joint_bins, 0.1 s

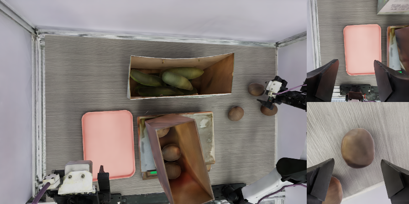R joints -23 140 130 -71 -30 -93, 493 -459 64, 32 41 -85, 92 -34 18, 84. L joints -6 86 128 -89 -3 -4, 285 289 380, 66 0 -75, 0 -100 0, 65. Camera 455 204 852, -1 -17 -99, 0 -99 17

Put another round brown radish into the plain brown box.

128 129 126 131 128 128 248 128 128 128 128 128 128 189
